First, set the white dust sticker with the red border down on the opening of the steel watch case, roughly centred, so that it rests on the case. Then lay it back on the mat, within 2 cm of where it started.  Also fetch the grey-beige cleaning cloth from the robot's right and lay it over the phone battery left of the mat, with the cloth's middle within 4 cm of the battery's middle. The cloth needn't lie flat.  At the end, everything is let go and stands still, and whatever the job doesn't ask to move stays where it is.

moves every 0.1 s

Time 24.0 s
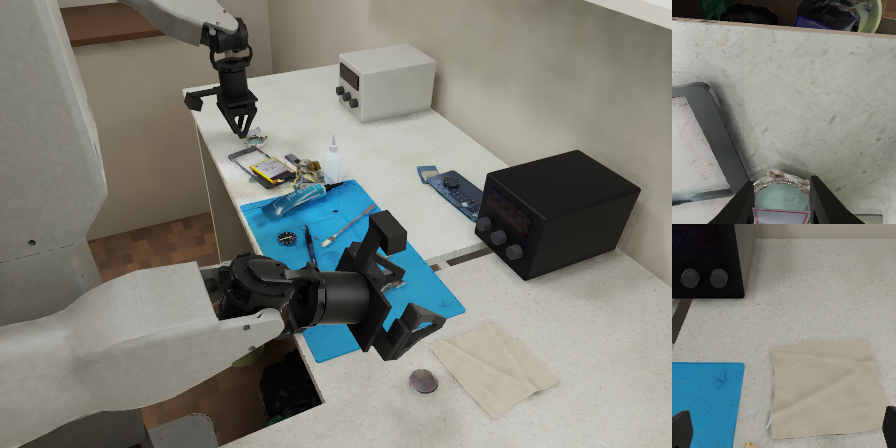C538 R527615364584538539542500409089e382602300 L446640511500600499453500588026e350535519

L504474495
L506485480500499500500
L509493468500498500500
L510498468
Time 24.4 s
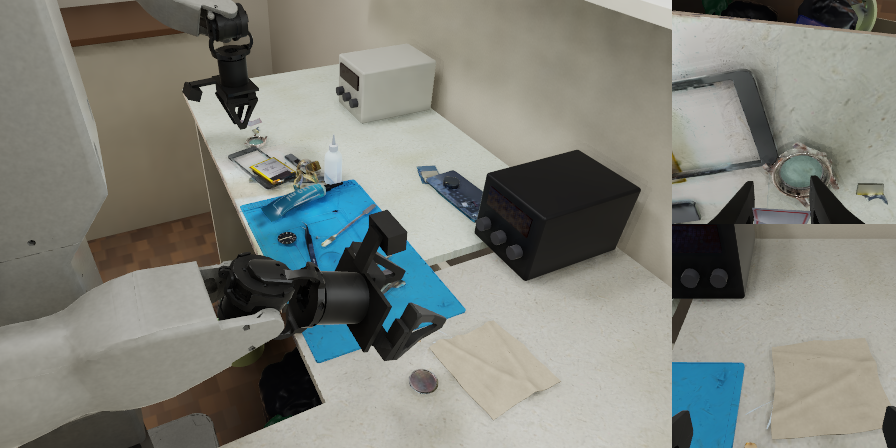C538 R527615364584538539542500409089e382602300 L447632507499600502451498587026e350533520

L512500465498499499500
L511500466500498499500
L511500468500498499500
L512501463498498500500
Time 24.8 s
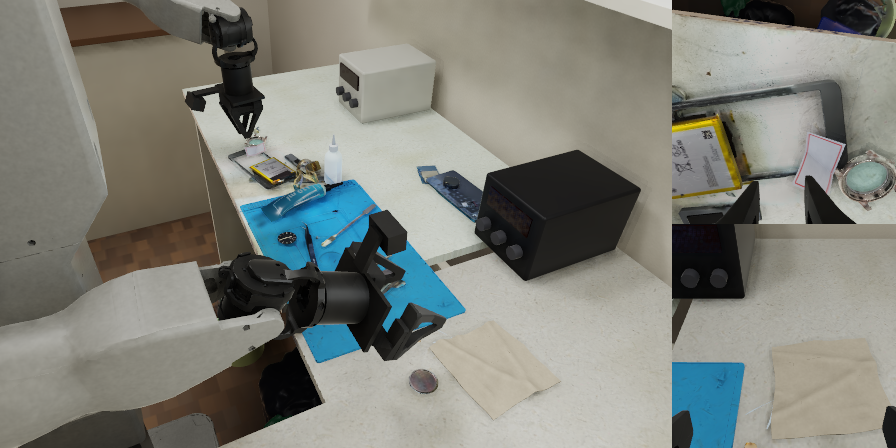C538 R527615364584538539542500409089e382602300 L452631493500600501448499586021e354538519

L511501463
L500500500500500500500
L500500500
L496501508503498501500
